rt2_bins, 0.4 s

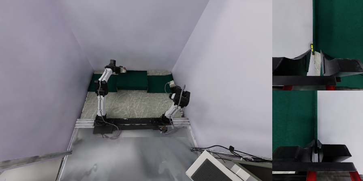R 389 -523 62, 84 -37 -39, -2 -74 67, 9. L 606 168 143, 52 -53 -67, -79 -1 -61, 33. Camera -173 5 965, 51 -3 -86, -2 -100 3

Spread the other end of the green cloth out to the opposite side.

0 128 128 127 128 129 129 255 128 128 128 129 128 128 154
